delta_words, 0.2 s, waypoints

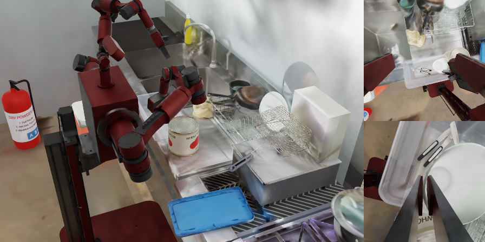R -108 1139 1748, -12 94 31, 74 -12 66, 6. L -84 887 1927, 47 88 -4, 18 -14 -97, 92. Camera 1291, 0 56 83, 100 0 0

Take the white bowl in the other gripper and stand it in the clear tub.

R down 14 cw 1 tipleft 1 close 6 L right 1 tipaway 0
